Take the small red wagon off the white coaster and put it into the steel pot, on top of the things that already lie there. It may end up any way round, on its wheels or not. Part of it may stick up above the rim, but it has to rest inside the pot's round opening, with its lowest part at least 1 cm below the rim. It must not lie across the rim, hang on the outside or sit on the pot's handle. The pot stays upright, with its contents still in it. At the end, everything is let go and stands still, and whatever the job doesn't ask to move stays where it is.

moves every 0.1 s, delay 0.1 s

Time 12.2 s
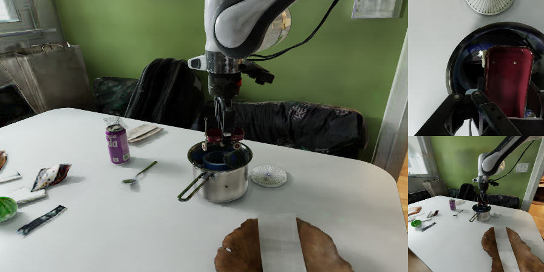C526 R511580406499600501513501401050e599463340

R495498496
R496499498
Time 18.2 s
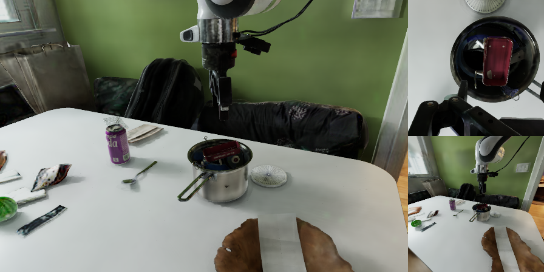C526 R509563405502600500514500401088e601460338

R504500494
R503501494
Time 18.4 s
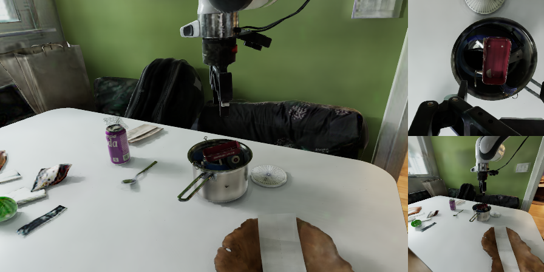C526 R509562405502600500514500401088e601459337

R503501494
R503501495
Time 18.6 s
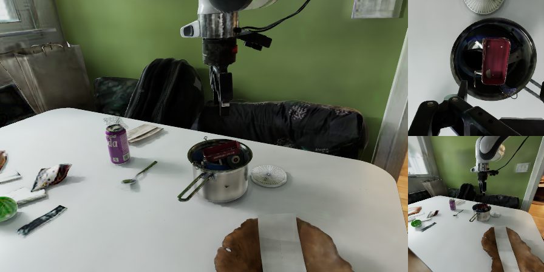C526 R509562405502600499513499401088e601459337

R503500496
R502499497
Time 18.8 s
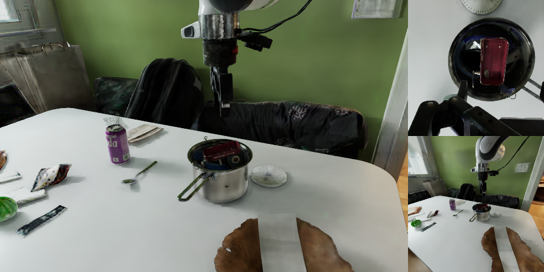C526 R510562404502600498513498401088e601459338

R501498498
R501497499
